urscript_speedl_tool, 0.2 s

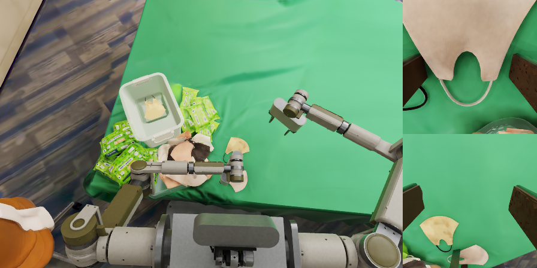R 356 1131 462, 0 100 0, 71 0 -71, 84. L 120 1266 264, -2 100 1, -48 0 -88, 83. Camera 1278, -1 94 35, 100 1 0

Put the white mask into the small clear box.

speedl(in_tool([0.000, 0.000, 0.000, 0.00, 0.00, 0.00]), a=5) # right
rq_move(1) # right
speedl(in_tool([0.000, 0.000, 0.000, 0.00, 0.00, 0.00]), a=5) # left
rq_move(0) # left
